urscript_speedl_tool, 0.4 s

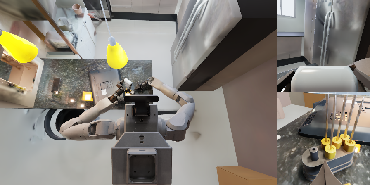R -47 1345 453, -87 28 -40, -42 -1 91, 0. L -101 1134 458, 62 -13 77, 77 -12 -63, 86. Camera 1389, 0 95 30, 100 0 0

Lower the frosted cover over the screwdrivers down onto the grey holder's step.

speedl(in_tool([-0.001, 0.000, 0.000, -0.02, -0.02, 0.00]), a=5) # right
rq_move(255) # right
speedl(in_tool([-0.058, -0.007, -0.008, 0.00, 0.00, 0.00]), a=5) # left
rq_move(126) # left
